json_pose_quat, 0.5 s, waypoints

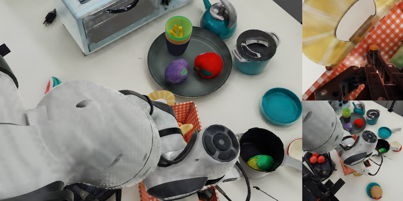R 484 -131 27, -9 8 -99, -24 97 10, 13. Camera 280 -258 960, 28 35 -89, 78 -63 0
{"arm": {"position": [0.484, -0.131, 0.027], "rotation": [0.037, 0.123, -0.991, -0.047], "gripper": 0.013}}

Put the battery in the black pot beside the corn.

{"arm": {"position": [0.488, -0.131, 0.032], "rotation": [0.024, 0.126, -0.991, -0.048], "gripper": 0.000}}
